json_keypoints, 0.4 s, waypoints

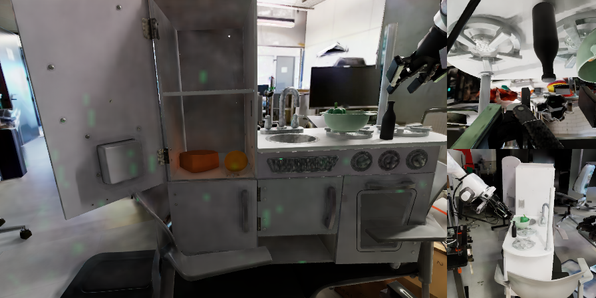R 632 -228 140, 68 -24 -70, 33 94 0, 51. Camera 216 402 145, 92 -30 -24, -31 -95 -4
{"arm": {"points": [550.3, -199.1, 223.2, 619.6, -261.7, 139.8, 643.4, -194.3, 139.7]}}

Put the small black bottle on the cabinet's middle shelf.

{"arm": {"points": [583.1, -209.3, 168.9, 652.4, -272.2, 85.7, 676.5, -204.1, 85.5]}}
